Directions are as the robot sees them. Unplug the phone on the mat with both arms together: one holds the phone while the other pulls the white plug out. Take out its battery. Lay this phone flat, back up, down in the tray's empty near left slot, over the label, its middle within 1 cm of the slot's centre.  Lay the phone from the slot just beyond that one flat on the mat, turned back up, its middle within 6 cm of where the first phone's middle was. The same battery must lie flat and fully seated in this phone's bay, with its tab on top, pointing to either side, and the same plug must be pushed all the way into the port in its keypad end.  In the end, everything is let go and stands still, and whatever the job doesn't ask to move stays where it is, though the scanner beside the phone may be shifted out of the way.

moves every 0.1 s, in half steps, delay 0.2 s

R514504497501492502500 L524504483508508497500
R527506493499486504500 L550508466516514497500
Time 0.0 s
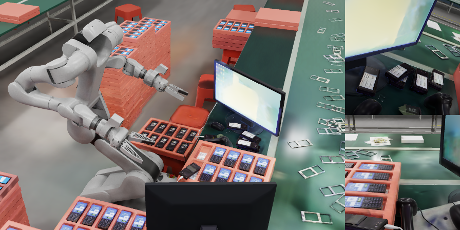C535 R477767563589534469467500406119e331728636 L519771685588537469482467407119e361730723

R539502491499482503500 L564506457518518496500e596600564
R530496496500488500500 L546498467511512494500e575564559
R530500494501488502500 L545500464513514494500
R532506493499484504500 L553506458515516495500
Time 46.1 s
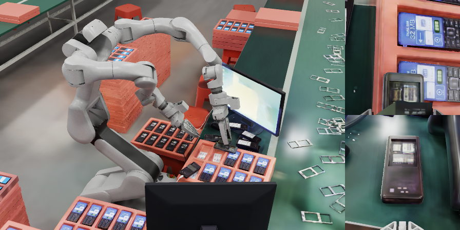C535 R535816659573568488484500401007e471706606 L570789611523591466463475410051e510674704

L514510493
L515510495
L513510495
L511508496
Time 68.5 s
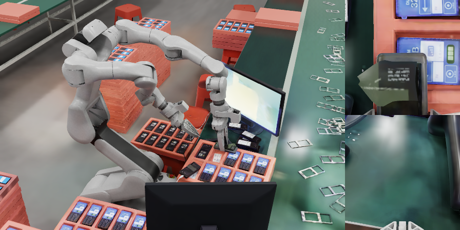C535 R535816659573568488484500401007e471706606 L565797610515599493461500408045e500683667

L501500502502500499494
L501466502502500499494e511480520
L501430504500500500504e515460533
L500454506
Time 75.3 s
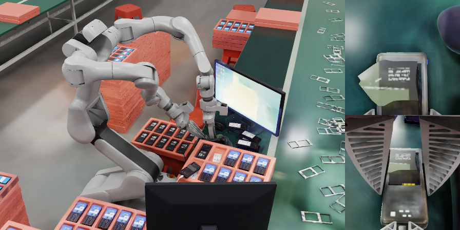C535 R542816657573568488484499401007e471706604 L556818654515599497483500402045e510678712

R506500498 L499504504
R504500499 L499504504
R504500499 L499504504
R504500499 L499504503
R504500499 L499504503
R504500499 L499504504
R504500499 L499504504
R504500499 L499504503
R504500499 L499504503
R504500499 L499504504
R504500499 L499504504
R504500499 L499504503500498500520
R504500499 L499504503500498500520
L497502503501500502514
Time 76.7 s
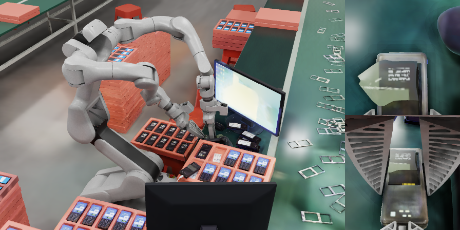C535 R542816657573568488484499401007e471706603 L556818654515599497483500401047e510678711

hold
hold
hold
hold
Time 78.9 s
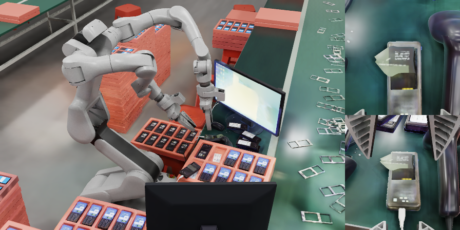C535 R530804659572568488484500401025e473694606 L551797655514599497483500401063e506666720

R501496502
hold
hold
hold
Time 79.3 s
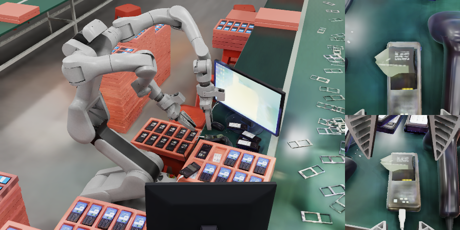C535 R530803659573568488484500401025e473694607 L551797655515599497483500401063e506665720

hold
hold
hold
hold
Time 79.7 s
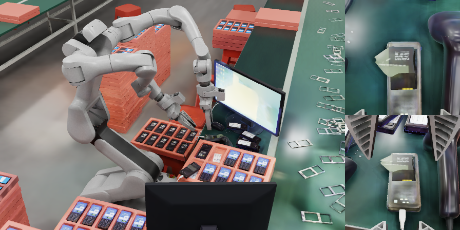C535 R530803659573568488484500401025e473693607 L551797655515599497483500401063e506665720

hold
hold
hold
hold
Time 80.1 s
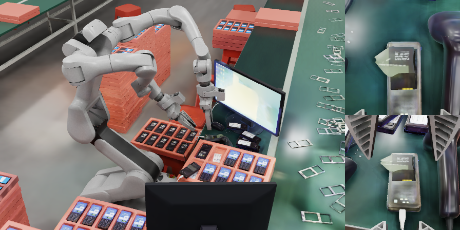C535 R530803659573568488484500401025e473693607 L551797655515599497483500401063e506665720

hold
hold
hold
hold
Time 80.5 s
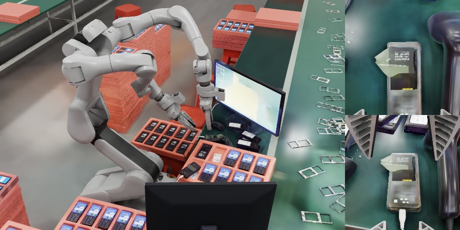C535 R530803659573568488484500401026e473693607 L551797655515599497483500401063e506665720

done
